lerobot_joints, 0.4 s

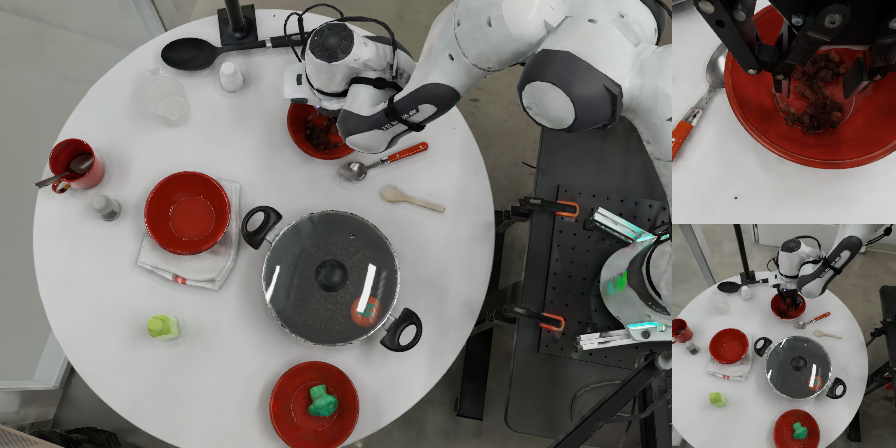R joints -39 58 15 -97 -28 151 -62, 580 -245 36, -1 1 -100, 83 -56 -2, 54. Camera 500 254 1437, 3 -21 -98, -98 -18 1
{"j1.pos": -39.1, "j2.pos": 58.4, "j3.pos": 15.4, "j4.pos": -97.1, "j5.pos": -27.7, "j6.pos": 151.0, "j7.pos": -62.0, "grip.pos": 62}

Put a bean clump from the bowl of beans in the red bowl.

{"j1.pos": -37.7, "j2.pos": 61.5, "j3.pos": 14.2, "j4.pos": -94.3, "j5.pos": -27.5, "j6.pos": 152.3, "j7.pos": -60.2, "grip.pos": 62}
